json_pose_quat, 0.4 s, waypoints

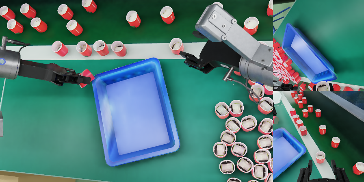R 411 -130 87, 43 75 -50, 87 -49 0, 44. L 335 113 89, 4 -69 -72, 46 66 -60, 29. Camera 158 -199 707, 23 27 -93, 9 -96 -26
{"right": {"position": [0.411, -0.130, 0.087], "rotation": [0.251, -0.750, -0.436, -0.430], "gripper": 0.044}, "left": {"position": [0.335, 0.113, 0.089], "rotation": [0.108, 0.210, 0.904, -0.358], "gripper": 0.029}}

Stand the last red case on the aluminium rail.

{"left": {"position": [0.368, 0.166, 0.081], "rotation": [-0.027, -0.117, 0.914, -0.387], "gripper": 0.016}}
